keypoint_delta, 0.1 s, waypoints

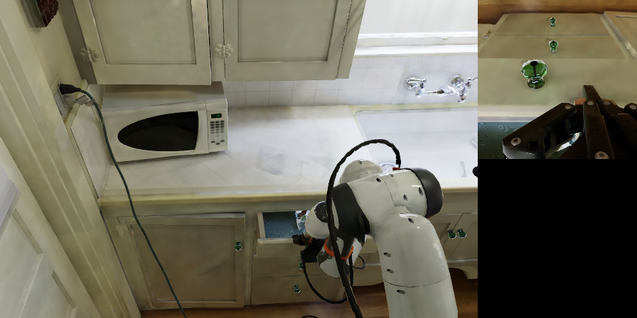R 247 1168 783, -1 95 32, -100 1 -4, 0. Camera 1064, 0 69 73, 100 0 0

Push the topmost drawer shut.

R496513570496491525496491525
